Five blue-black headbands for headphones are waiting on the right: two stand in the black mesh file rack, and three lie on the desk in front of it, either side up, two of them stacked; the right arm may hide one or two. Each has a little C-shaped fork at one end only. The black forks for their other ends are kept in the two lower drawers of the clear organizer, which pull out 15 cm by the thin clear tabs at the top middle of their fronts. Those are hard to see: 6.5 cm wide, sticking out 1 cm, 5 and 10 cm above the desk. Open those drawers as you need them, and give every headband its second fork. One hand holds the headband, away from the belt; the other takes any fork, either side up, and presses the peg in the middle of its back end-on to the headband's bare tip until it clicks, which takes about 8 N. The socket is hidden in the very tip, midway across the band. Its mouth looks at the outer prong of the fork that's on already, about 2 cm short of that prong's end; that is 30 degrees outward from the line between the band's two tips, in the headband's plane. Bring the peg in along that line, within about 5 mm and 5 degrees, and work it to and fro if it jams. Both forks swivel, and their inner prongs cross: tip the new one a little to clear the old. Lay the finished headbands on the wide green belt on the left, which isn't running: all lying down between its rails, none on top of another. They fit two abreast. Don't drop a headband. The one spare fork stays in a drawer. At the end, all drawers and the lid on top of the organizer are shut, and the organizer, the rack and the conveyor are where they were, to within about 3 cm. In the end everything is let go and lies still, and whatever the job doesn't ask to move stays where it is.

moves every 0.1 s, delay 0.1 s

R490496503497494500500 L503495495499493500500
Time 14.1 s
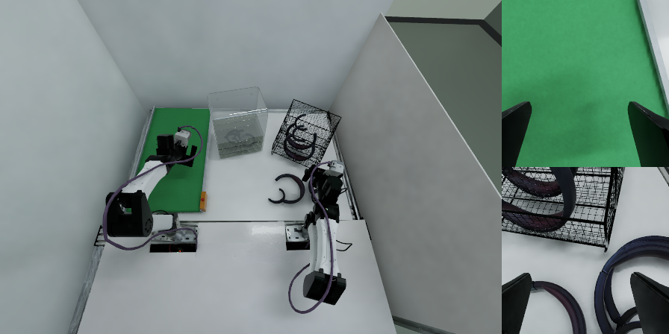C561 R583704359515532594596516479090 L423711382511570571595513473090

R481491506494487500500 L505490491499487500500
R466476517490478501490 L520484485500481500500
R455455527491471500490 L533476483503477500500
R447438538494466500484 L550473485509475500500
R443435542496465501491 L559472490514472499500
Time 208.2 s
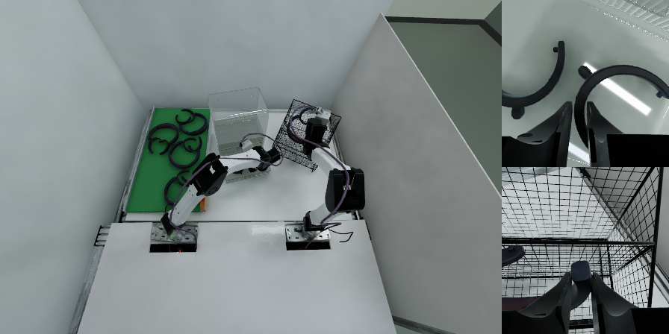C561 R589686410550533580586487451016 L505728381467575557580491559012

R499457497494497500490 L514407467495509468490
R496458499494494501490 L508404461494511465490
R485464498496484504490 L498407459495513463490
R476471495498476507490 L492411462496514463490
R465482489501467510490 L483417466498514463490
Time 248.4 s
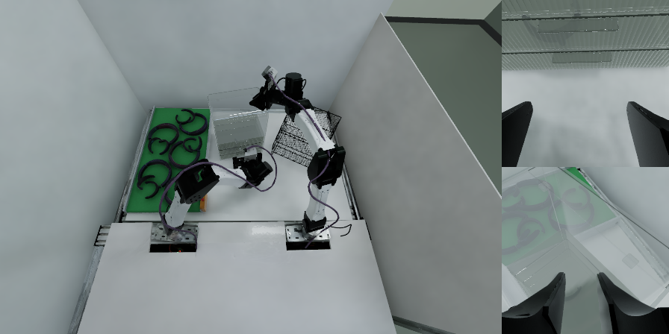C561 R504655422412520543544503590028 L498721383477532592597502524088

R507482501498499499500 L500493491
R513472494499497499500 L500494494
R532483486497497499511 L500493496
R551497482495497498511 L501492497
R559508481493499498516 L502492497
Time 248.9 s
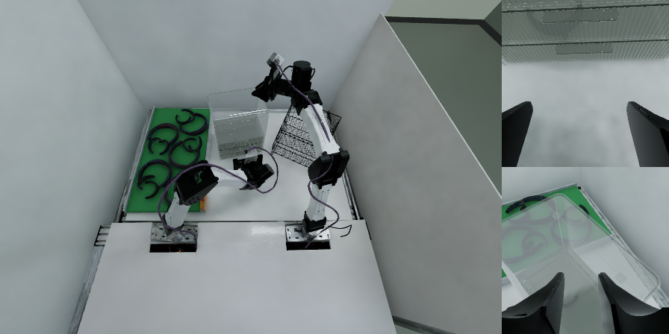C561 R510638418411516542543499590038 L498721381476533591597504524088

R556506478494500498509 L502492497
R538507483496499499510 L502492497
R524512489496499499500 L501493498
R511519498495499499500 L500495500
R506526503493499499500 L500498501
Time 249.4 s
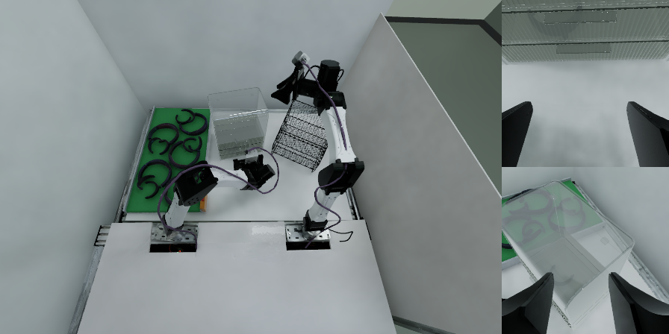C561 R526632412412515545545497589049 L499719380476532592597503525088

R504526505493500499500
R504525505493500499500
R504525505494500499500
R504523505494500499500
R504521505495500499500
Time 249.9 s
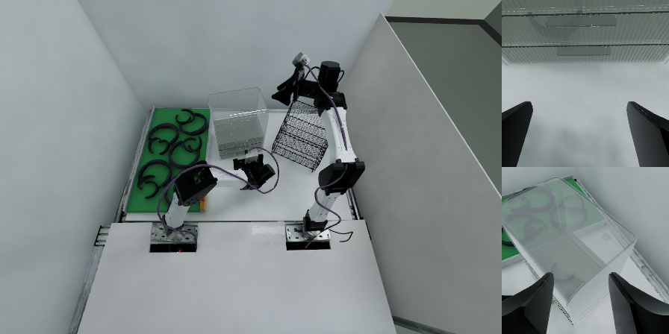C561 R526636412412517544545500590049 L499719380476532592597502525088

R503512504497500500500
R501509504
R499507503
R499504503
R499502503
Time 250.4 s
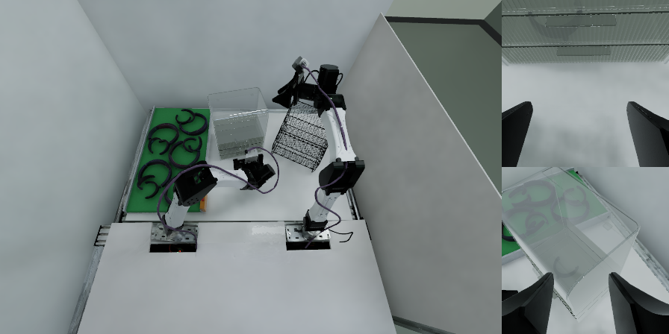C561 R527638412412519543545502589049 L499719380476532592597502525088

R499501503
R499501503
R499501503
hold
R499498500
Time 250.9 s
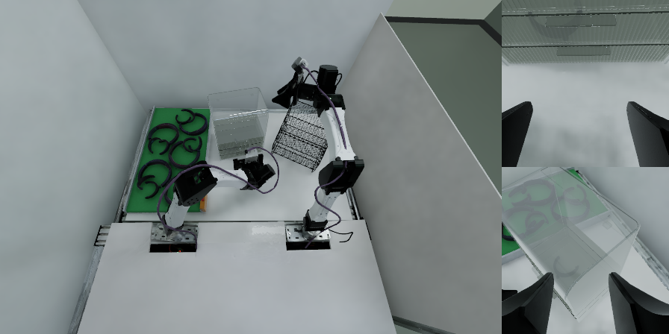C561 R527639413412519543545503590049 L499719380476532592597502525088

R500498500
hold
hold
hold
hold
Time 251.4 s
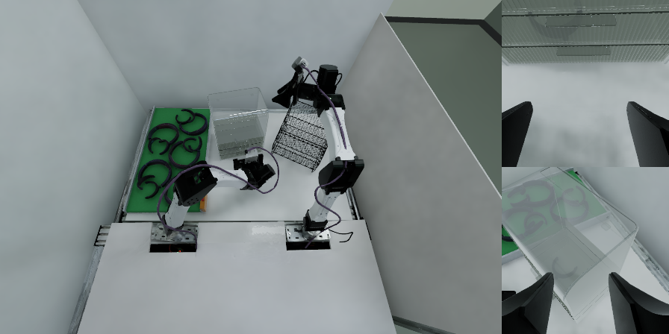C561 R527639413412518543545502590049 L499719380476532592597502525088

hold
hold
hold
hold
hold
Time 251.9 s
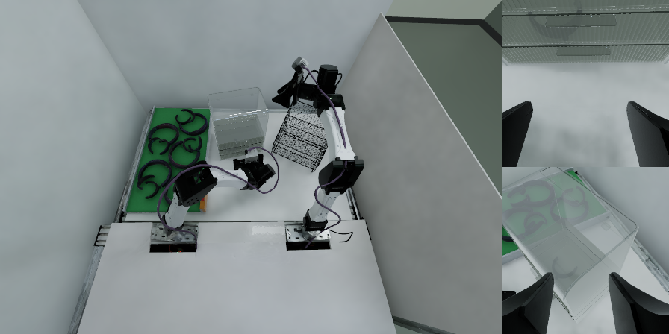C561 R527639413412518543545502590049 L499719380476532592597502525088

hold
hold
hold
hold
hold
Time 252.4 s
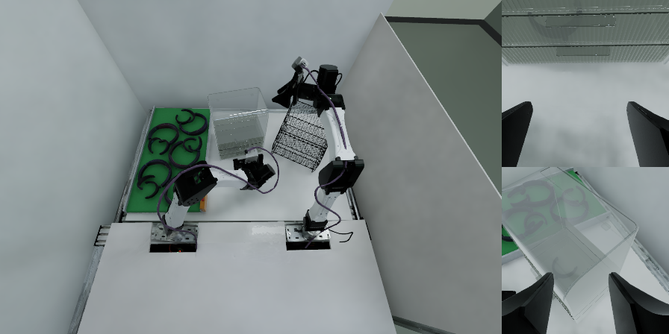C561 R527639413412518543545502590049 L499719380476532592597502525088

done
